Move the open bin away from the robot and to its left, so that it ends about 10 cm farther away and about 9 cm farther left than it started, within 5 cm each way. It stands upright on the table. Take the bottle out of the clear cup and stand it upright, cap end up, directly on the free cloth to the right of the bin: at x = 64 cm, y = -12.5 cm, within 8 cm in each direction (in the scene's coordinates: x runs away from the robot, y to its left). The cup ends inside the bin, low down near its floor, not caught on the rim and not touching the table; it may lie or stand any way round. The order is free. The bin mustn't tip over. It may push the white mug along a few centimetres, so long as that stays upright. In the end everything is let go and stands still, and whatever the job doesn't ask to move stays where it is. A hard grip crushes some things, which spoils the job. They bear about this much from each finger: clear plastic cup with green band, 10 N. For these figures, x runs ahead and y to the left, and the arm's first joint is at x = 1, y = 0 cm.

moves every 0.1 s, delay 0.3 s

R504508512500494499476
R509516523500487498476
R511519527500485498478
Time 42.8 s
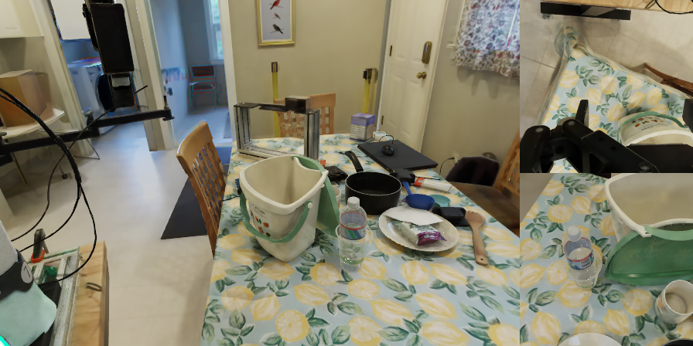C526 R459519346487598517455479587084e350463322

R514523532499483497487
R515525534499481497495
R514523531500482497500
R515523533500481497500
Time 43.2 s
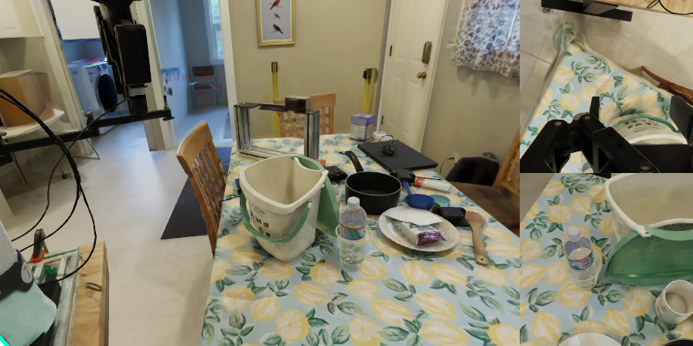C526 R461523351487598516447480582062e352463321

R516524534500480497500
R515522532501481497500
R515523534501481497500
R516524535501480497500
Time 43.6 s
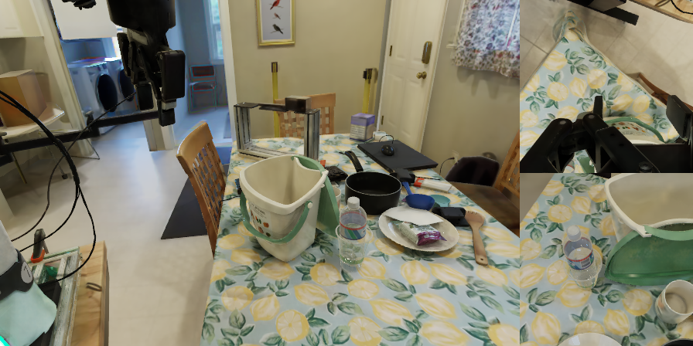C526 R464530361487598512432482572059e358460321

R514522533501481497500
R515523535501481497500
R516524537501480497500
R515522534501481498500
